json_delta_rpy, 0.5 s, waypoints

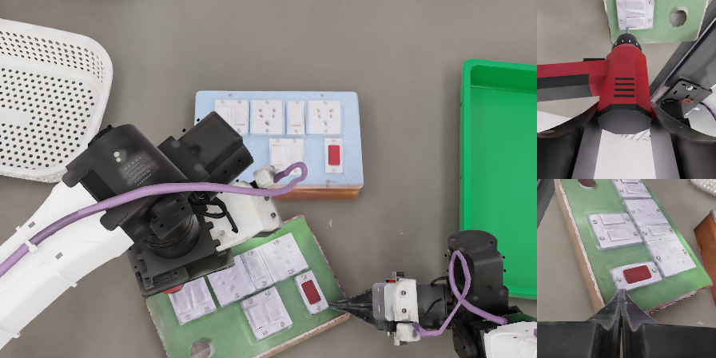R 198 -108 62, 3 98 -20, 96 3 28, 0. L 207 116 219, 5 -5 -100, -93 -37 -3, 44. Camera -4 0 962, 39 -1 -92, 1 -100 2

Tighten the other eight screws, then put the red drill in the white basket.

{"right": {"position": {"x": -5.5, "y": -8.7, "z": -19.4}, "rotation": {"roll": -3.6, "pitch": 4.5, "yaw": -3.1}}, "left": {"position": {"x": 16.5, "y": -20.2, "z": -1.2}, "rotation": {"roll": -0.2, "pitch": 4.2, "yaw": 68.2}, "grip": 0.00}}
